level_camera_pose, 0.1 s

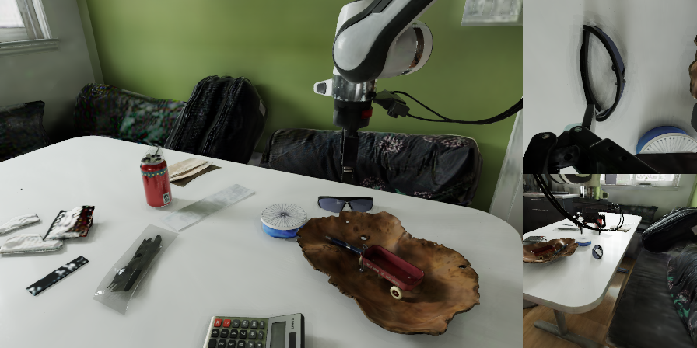R 181 331 694, -1 100 -3, -20 -4 -98, 89. Camera 439, -1 42 91, 100 3 0
R545583424499600497480496402089

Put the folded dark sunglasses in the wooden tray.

R547589431500600500487500401089
